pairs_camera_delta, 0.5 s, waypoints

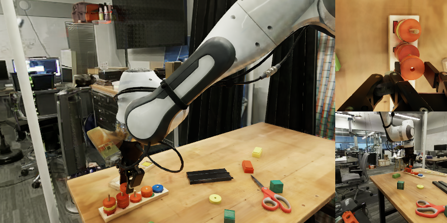R -121 216 661, -15 93 33, -57 -35 74, 35. Camera 447, -2 -97 -25

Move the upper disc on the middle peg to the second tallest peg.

position x=-4 y=+7 z=-7 rotation rx=+2.2 ry=-0.5 rz=+2.1 grip=-35
